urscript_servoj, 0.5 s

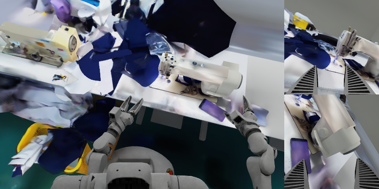R joints -111 -40 62 -133 6 -24 39, 427 -536 183, 82 -3 -58, 44 -60 66, 119. L joints 84 -3 13 -138 -11 33 -11, 487 -8 124, 86 -46 -22, -36 -85 39, 69. Camera -47 -30 1289, 44 -1 -90, 0 -100 1
servoj([-1.9297, -0.7007, 1.0897, -2.3218, 0.1056, -0.4145, 0.6817]) # right
rq_move(3) # right
servoj([1.4715, -0.0487, 0.2237, -2.4076, -0.1914, 0.5749, -0.1870]) # left
rq_move(109) # left

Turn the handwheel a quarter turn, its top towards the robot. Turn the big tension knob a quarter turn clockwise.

servoj([-1.9004, -1.1316, 1.0812, -1.9036, -0.0739, -0.1886, 0.7415]) # right
servoj([1.2572, -0.2287, 0.4052, -1.9108, -0.2532, 0.1984, -0.0747]) # left
rq_move(152) # left
